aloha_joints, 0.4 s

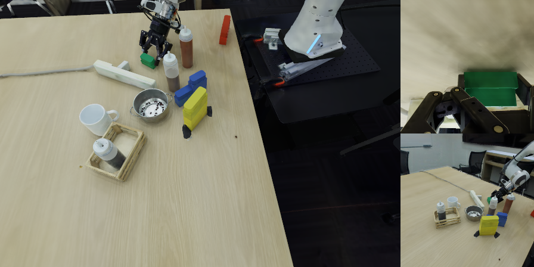R joints -33 45 18 -114 85 153 -147, 616 -79 15, 49 48 -73, -70 71 -1, 63. Camera 548 592 621, -10 -44 -89, -98 21 1
[-0.575, 0.781, 0.321, -1.988, 1.477, 2.674, -2.567, 0.72]

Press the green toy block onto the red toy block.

[-0.577, 0.774, 0.322, -1.996, 1.467, 2.675, -2.552, 1.00]
